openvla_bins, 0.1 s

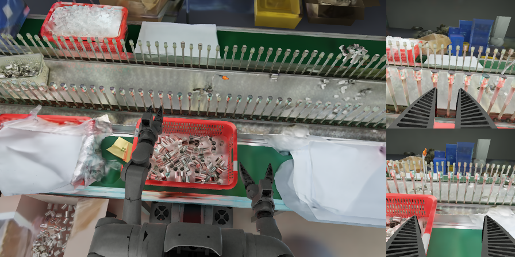R 272 163 1097, 4 -65 76, 100 4 -3, 119. L -181 -97 1210, 5 -66 75, 100 3 -4, 38. Camera 1338, 2 -44 -90

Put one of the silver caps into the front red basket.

128 128 128 128 128 128 252 129 124 129 128 128 129 82
